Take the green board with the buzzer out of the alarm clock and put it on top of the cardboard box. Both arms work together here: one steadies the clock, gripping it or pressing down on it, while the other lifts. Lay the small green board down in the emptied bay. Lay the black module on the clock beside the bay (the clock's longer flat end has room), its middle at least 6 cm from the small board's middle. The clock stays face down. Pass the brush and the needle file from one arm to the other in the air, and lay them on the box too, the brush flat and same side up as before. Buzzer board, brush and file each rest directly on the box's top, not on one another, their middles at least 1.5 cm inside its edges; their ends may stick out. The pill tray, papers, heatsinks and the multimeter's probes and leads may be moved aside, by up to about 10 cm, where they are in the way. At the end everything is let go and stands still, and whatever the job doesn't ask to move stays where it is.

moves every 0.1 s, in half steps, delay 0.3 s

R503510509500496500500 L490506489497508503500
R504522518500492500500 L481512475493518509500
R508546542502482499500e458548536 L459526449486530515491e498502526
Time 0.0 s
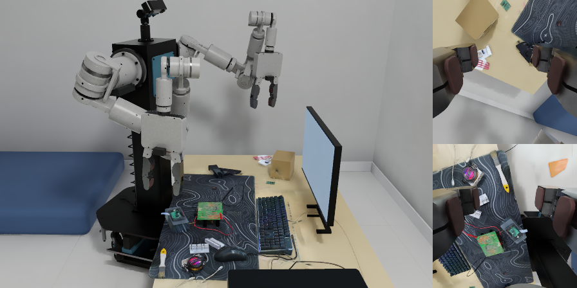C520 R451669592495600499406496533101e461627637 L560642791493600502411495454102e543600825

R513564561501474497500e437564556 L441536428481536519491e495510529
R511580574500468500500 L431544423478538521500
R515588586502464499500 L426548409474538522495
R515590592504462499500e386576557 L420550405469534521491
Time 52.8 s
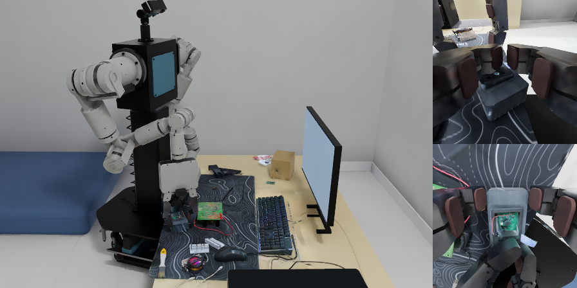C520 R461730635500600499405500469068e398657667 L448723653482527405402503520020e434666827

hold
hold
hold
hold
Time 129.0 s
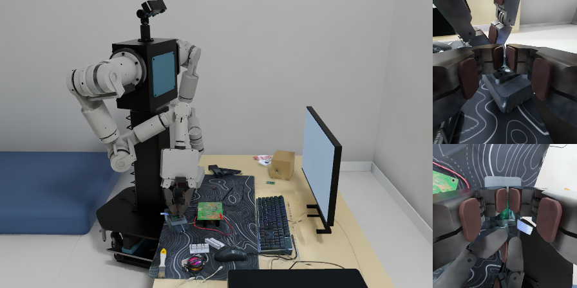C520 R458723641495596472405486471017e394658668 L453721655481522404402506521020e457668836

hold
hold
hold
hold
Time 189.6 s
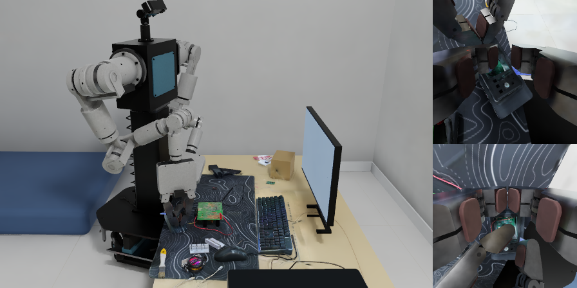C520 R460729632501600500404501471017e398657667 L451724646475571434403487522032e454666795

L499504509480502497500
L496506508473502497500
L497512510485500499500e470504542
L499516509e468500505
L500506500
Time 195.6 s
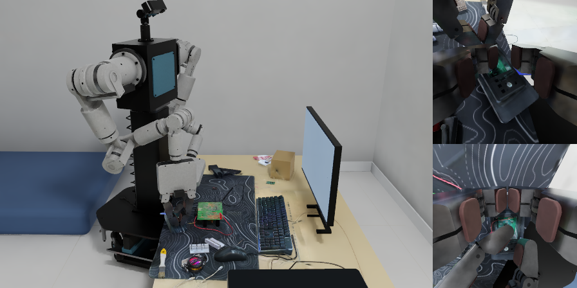C520 R460729632501600500404501471017e398657667 L451724646476558422403493525032e446668807

hold
hold
hold
hold
L498498501
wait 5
L499502504
L500504506
L499506504
L498508501
L499504498
L501502496
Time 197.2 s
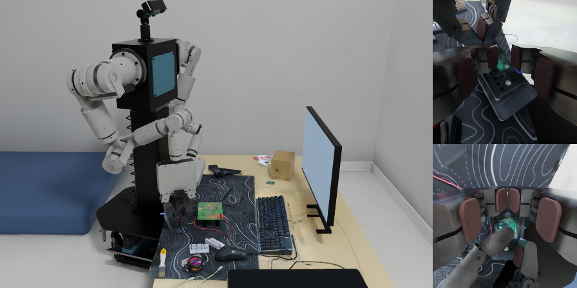C520 R460729632501600500404501471017e398657667 L451724647476558423403493525032e446668807

L504500494
L504500494
L502500495
L502500495
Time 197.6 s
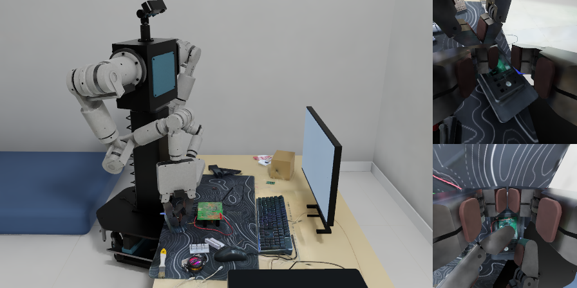C520 R460729632501600500404501471017e398657667 L451724646476558422403493525032e446668807

L502500495
L502502495
L501494497
L501488502
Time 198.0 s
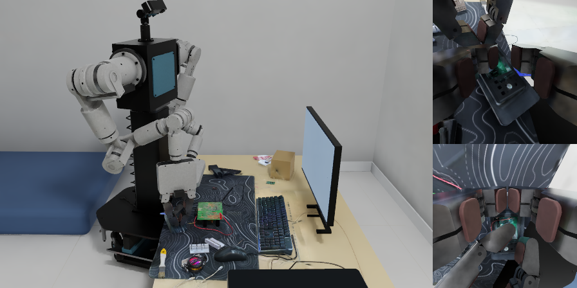C520 R460729632501600499404501471017e398657667 L451724645475558422403493525032e447668806

L499486509497502499500
L498484513497502497500
L500486525493502492493e475502532
L499486532490502489500e468502547
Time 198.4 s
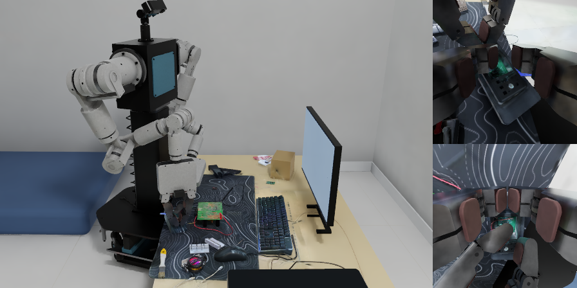C520 R460729632501600499404501471017e398657667 L452723645476558422403493525033e446668806

L495492540490502491500
L495494540490504491495
L495502540492504494500
L495508540493504498500e486496545
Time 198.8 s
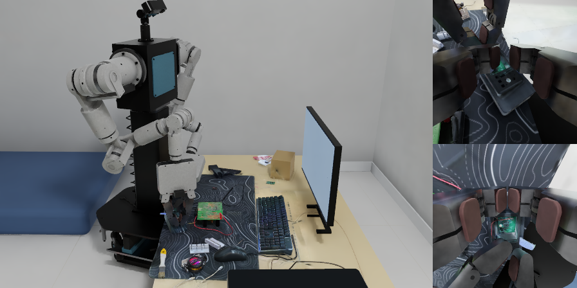C520 R460729632501600499404501471017e398657667 L452720650478555419404500527024e443668813

L492514539494506500500e491496541
L494516536494504502500
L497516533494504502500
L495514527496504499500
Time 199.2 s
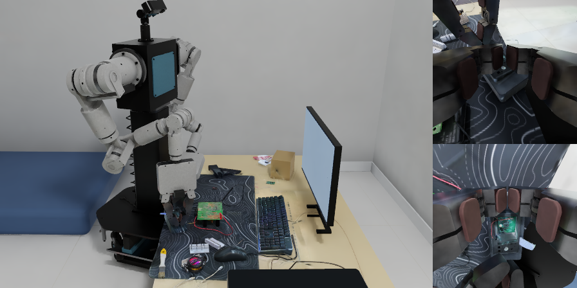C520 R460729632501600499404501471017e398657667 L450720658477550417405506530020e442668824

L500510517e501498515
L500504506
hold
hold
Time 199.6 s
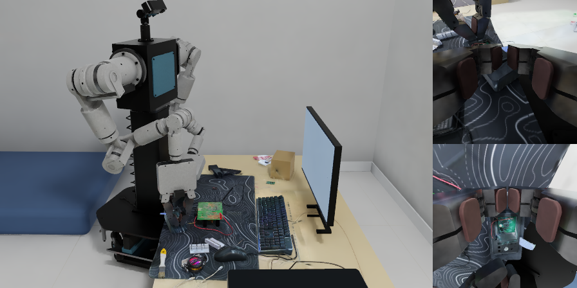C520 R460729632501600499404501471017e398657667 L449723664474547416406506532021e445668832

hold
hold
hold
hold
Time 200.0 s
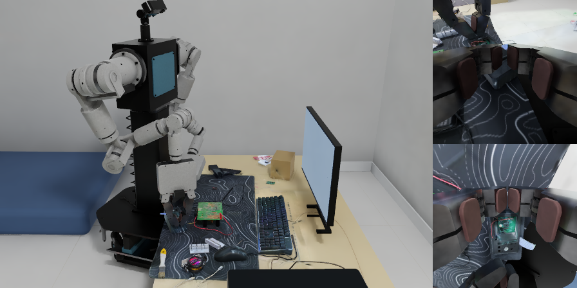C520 R460729632501600499404501471017e398657667 L449723664474547416406506532021e444668832

hold
hold
hold
hold
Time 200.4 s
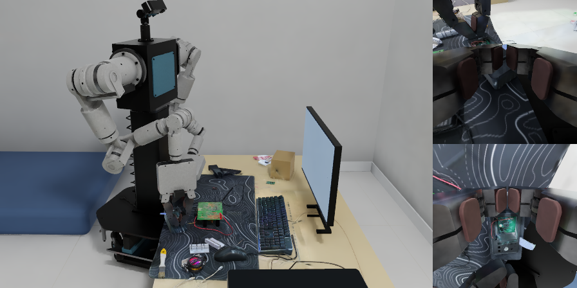C520 R460729632501600499404501471017e398657667 L449723664474547416406506532020e444668832

hold
hold
hold
hold
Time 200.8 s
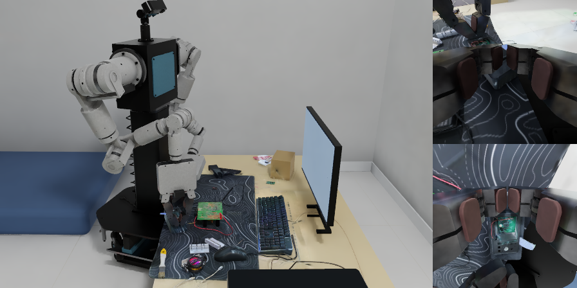C520 R460729632501600499404501471017e398657667 L449723664474547416406506532021e444668832

hold
hold
hold
hold
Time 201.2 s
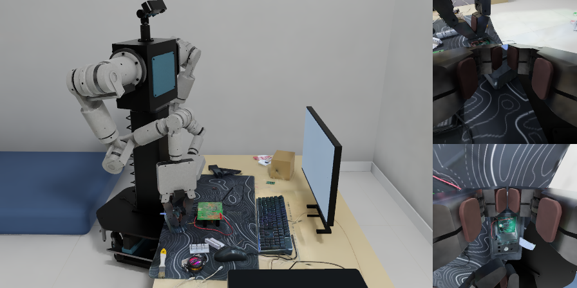C520 R460729632501600499404501471017e398657667 L449723664474547416406506532021e444668832

hold
hold
hold
hold
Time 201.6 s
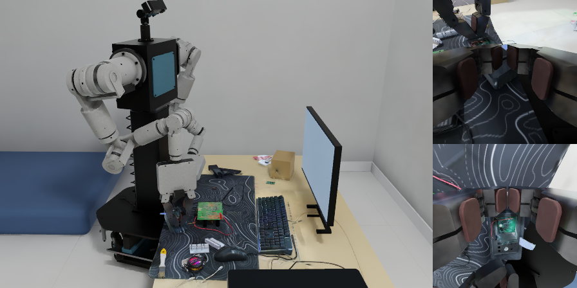C520 R460729632501600499404501471017e398657667 L449723664474547416406506532020e444668832

hold
hold
hold
hold
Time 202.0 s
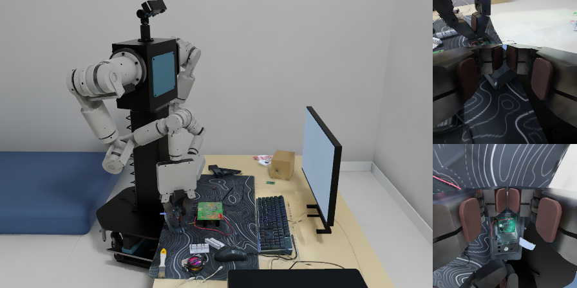C520 R460729632501600499404501471017e398657667 L449723664474547416406506532021e444668832

hold
hold
hold
hold
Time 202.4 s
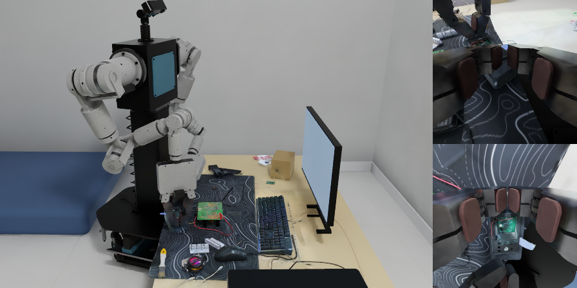C520 R460729632501600499404501471017e398657667 L449723664474547416406506532021e444668832

hold
hold
hold
hold
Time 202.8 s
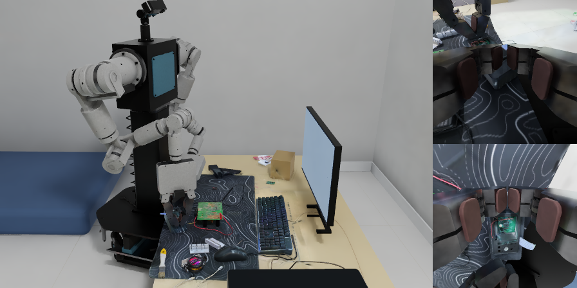C520 R460729632501600499404501471017e398657667 L449723664474547416406506532020e444668832

hold
hold
hold
hold
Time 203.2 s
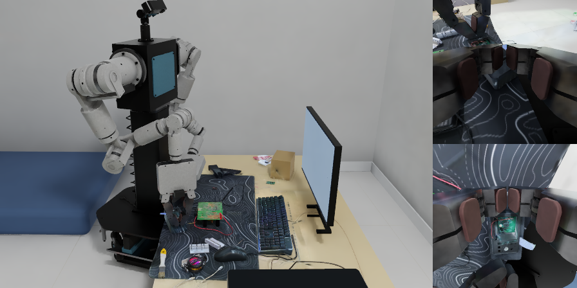C520 R460729632501600499404501471017e398657667 L449723664474547416406506532021e444668832

hold
hold
hold
hold
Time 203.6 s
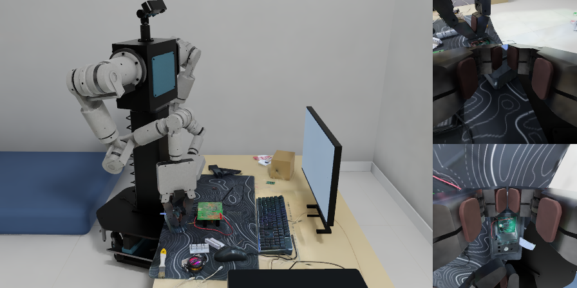C520 R460729632501600499404501471017e398657667 L449723664474547416406506532021e444668832

hold
hold
hold
hold
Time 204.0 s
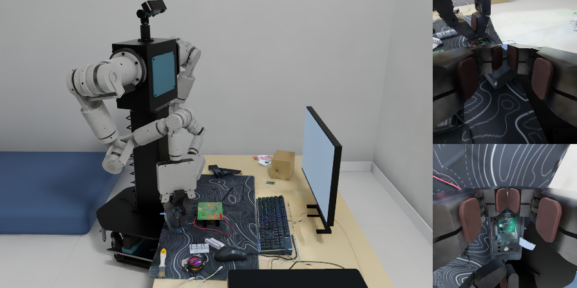C520 R460729632501600499404501471017e398657667 L449723664474547416406506532020e444668832

hold
hold
hold
hold
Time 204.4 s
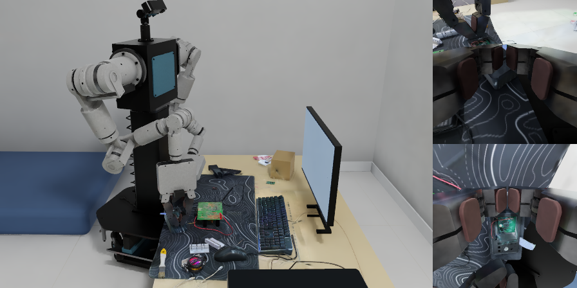C520 R460729632501600499404501471017e398657667 L449723664474547416406506532021e444668832

hold
hold
hold
hold
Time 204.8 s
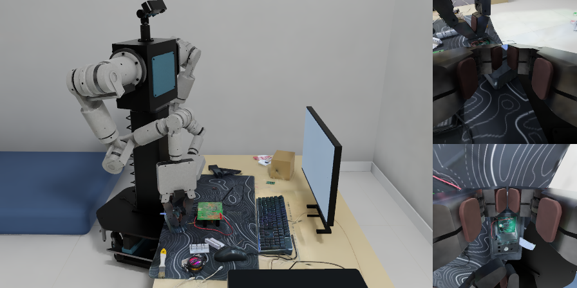C520 R460729632501600499404501471017e398657667 L449723664474547416406506532021e444668832

hold
hold
hold
hold
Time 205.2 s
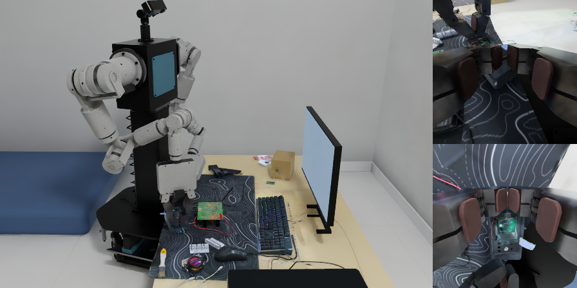C520 R460729632501600499404501471017e398657667 L449723664474547416406506532020e444668832

hold
hold
hold
hold
